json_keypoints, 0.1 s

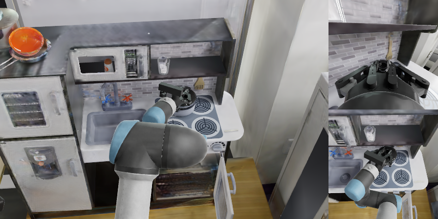R 847 -103 360, 84 -45 -30, -47 -88 0, 29. Camera -264 58 1354, 71 -6 -70, -7 -100 1
{"arm": {"points": [746.3, -48.3, 395.5, 858.7, -81.1, 359.7, 835.4, -124.3, 359.8]}}

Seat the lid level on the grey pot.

{"arm": {"points": [746.2, -46.3, 394.5, 864.2, -69.4, 359.7, 830.4, -132.1, 359.7]}}
